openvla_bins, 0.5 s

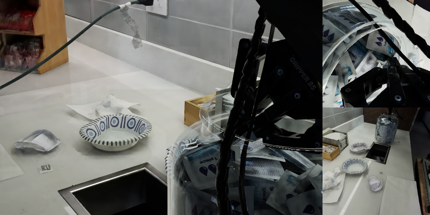R 76 27 440, -53 57 63, -49 -81 32, 4. Camera 406, 0 -93 -36

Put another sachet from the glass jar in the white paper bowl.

138 95 104 95 154 80 1
